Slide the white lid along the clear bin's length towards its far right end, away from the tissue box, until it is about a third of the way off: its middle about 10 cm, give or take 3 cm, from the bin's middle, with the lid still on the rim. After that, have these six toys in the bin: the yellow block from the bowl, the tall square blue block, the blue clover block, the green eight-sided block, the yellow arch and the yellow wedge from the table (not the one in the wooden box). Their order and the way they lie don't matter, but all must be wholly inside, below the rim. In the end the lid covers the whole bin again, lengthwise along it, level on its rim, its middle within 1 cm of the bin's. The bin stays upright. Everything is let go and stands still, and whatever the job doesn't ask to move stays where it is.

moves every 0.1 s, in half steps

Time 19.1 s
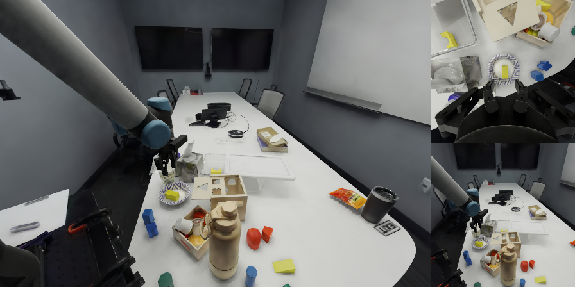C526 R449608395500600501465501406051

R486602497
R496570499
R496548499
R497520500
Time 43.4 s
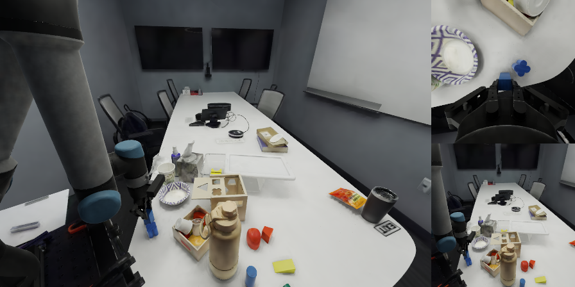C526 R432633361499600500489500401027

hold
R500482500
R500464500
R503418503
R504386504
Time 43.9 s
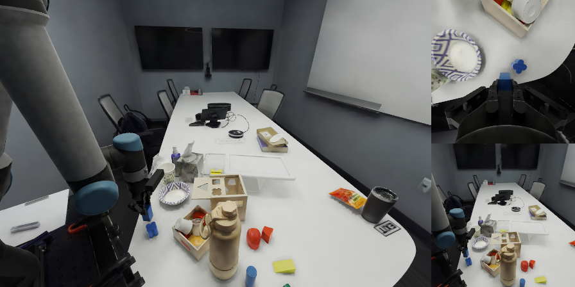C526 R432624362499600500489500401027

R523366523
R538368541500500497490
R567396572497500492490
R582424590494500486490
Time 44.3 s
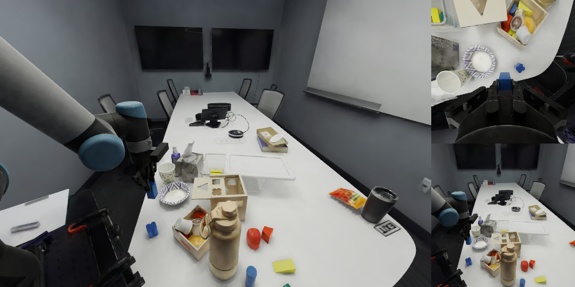C526 R440602370502600499489499401027

R596460604494500480490
R599476607493500479490
R601488609491500477490
R602490610490500476490
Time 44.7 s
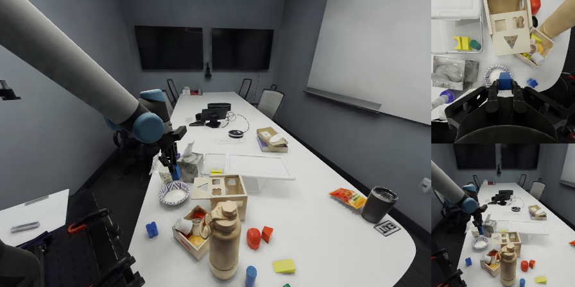C526 R459597390516599494488496401027

R601490609491500475490
R601490609491500475490
R601490609490500476490
R601492609490500479490
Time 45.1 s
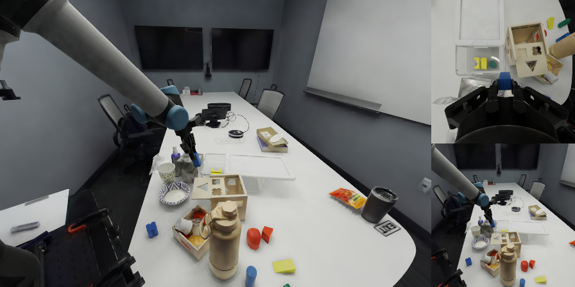C526 R478595410532594489487493401027

R588494596493500484490
R574496582496500487490
R548498556497500492490
R531500537
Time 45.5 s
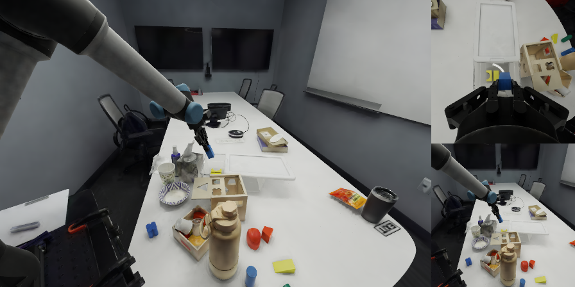C526 R491593424539591486487491401027

R513502516
R504504507
R499506501
R500504500
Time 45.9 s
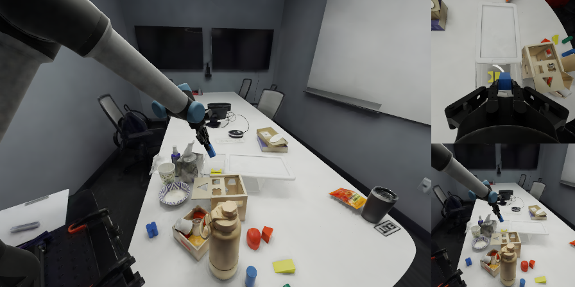C526 R492593426539591486487491401027

R500504500
hold
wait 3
R504510499
R508520497
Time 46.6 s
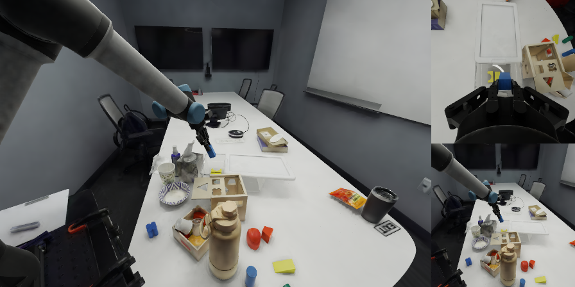C526 R492595426539591486487491401027

R520546494
R528566489
R538588484
R541594482
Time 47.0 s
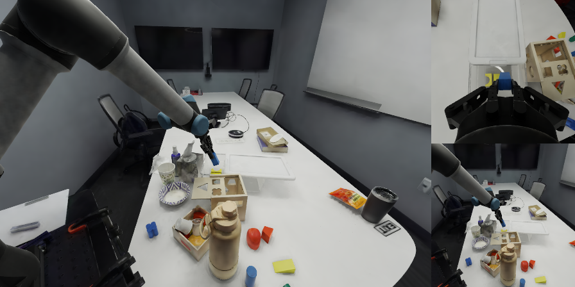C526 R497607424539591486487491401027

R541596482
R540590483
R535576487
R530564490
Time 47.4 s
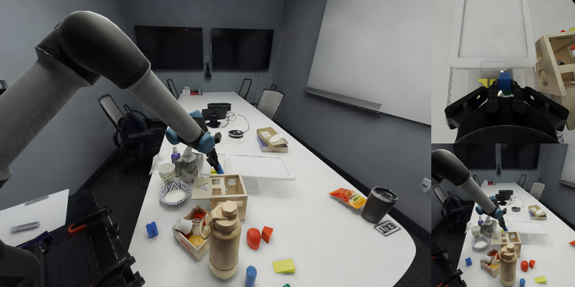C526 R504623421539591486487490401027

R524550490
R523546491
R518534493
R514526494
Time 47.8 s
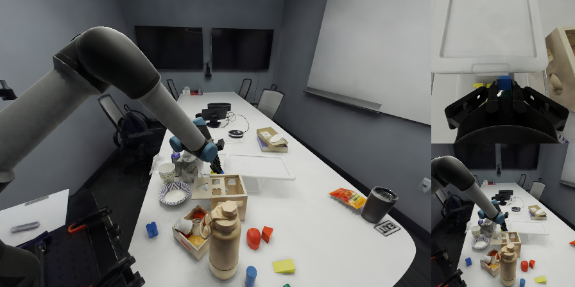C526 R507630420539591486487490401027

R507510496
R504504499
R503498500500500500514
R503498500500500500514
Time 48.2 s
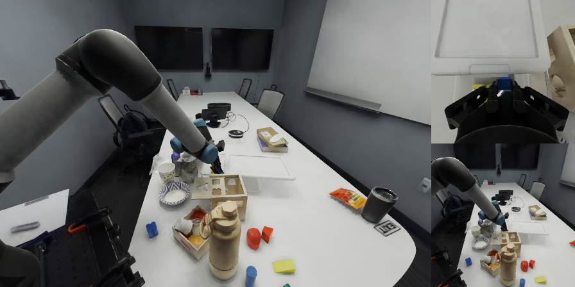C526 R508631420539591486487490401030

R501498499500500500514
R501498499500500500508
hold
hold
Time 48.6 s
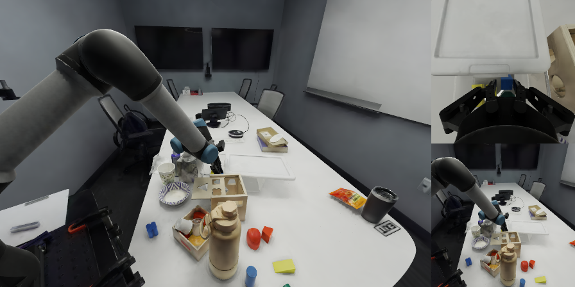C526 R508631420539591486487490401041

R494482503
R486466506
R470424510
R458394511
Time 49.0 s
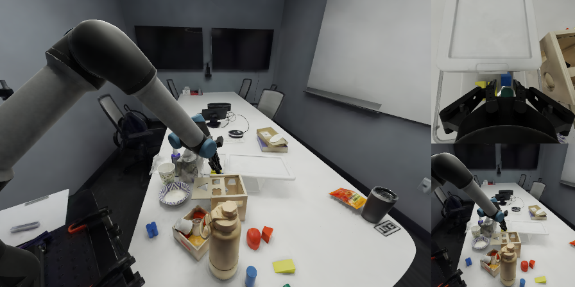C526 R505623421539591486487490401041

R463370492
R477370469
R514396426503500506500
R541424399503500511500
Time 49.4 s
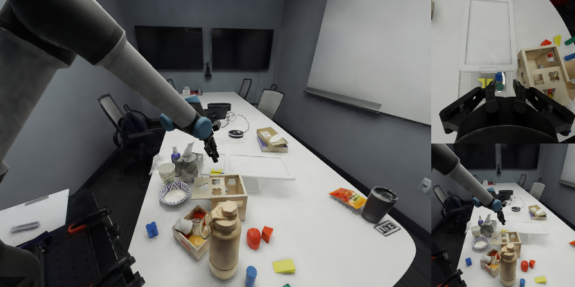C526 R503602413537592486487491401041

R566458377504498516500
R572474374503498517500
R576490373506498520500
R575496374504498521500
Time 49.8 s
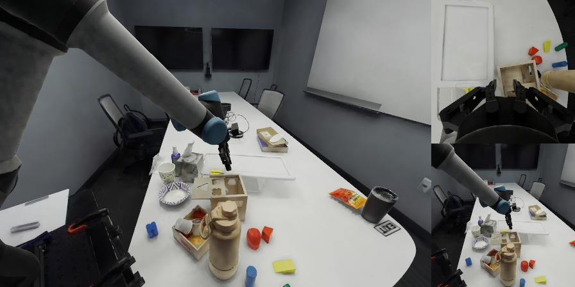C526 R516598390526596489489492401041

R575504374506496523505
R573510373506496523505
R575520374507498524505
R575526377506498523500
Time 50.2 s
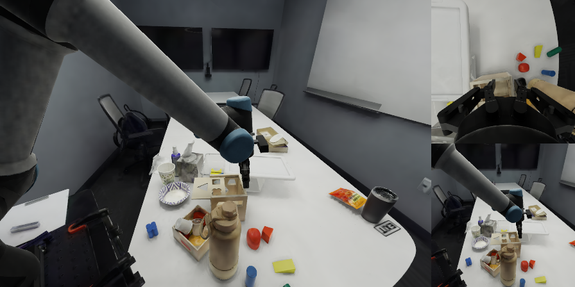C526 R530601366512599493492494400047

R573538378506498523500
R572546380506496523500
R569556382506496523500
R569562385506496523500
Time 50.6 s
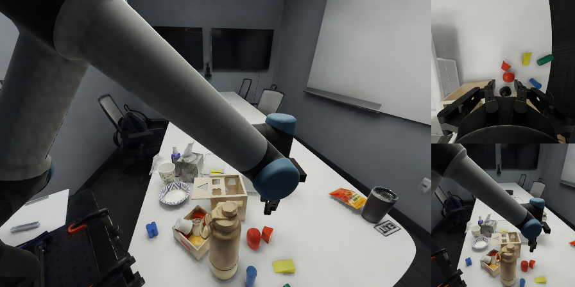C526 R544609344498600497495497400047

R568566387506498520500
R568566387506498520500
R558558399503498514505
R549552414503498511505
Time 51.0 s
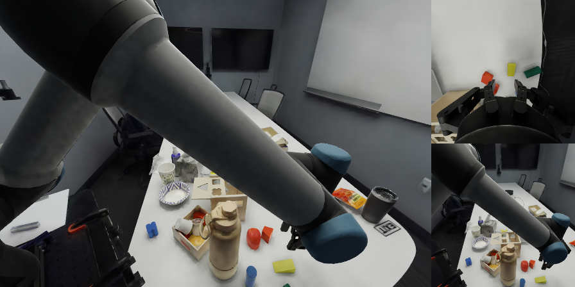C526 R556620325487599500497500400050

R532536442501500507500
R523526460
R507512484
R501508493
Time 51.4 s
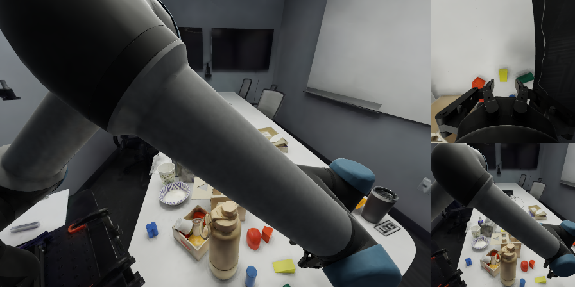C526 R560624318485599501497500400052

hold
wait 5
R500510500
R500518503
R499538504
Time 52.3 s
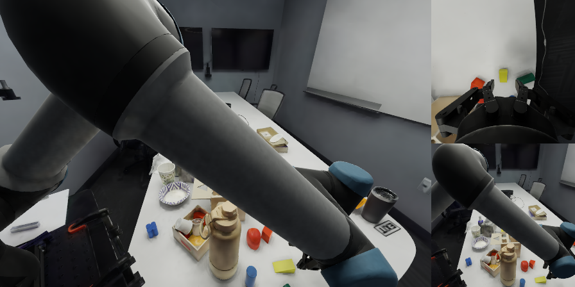C526 R559626318484599501496500400052

R499552507
R496562507
R493560507
R492552506
